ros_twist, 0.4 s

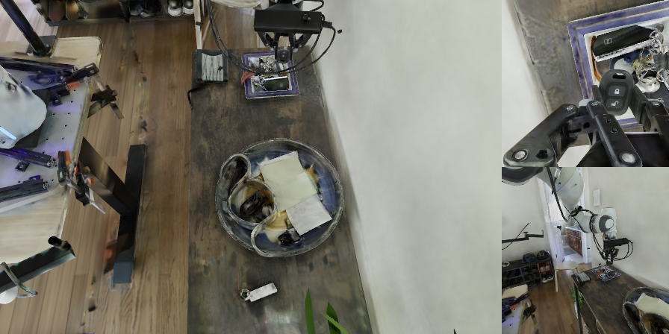R 688 96 98, 6 -1 -100, -98 20 -6, 33. Camera 564 -526 700, 3 45 -89, 100 -6 0

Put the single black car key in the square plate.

twist: {linear: {x: 0.003, y: 0.004, z: -0.087}, angular: {x: -0.02, y: -0.01, z: -0.01}}
gripper: {position: 0.000}
